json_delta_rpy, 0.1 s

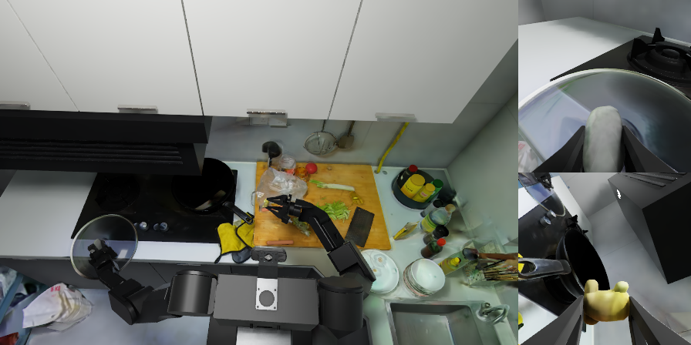R 445 -7 243, 21 98 -3, 49 -8 87, 38. L 301 766 29, 75 61 -25, 64 -77 5, 32. Camera -183 26 1368, 57 1 -82, 4 -100 2

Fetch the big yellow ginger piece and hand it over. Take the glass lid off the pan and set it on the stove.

{"right": {"grip": 0.00}, "left": {"rotation": {"roll": 0.0, "pitch": -0.2, "yaw": -0.1}, "grip": 0.57}}
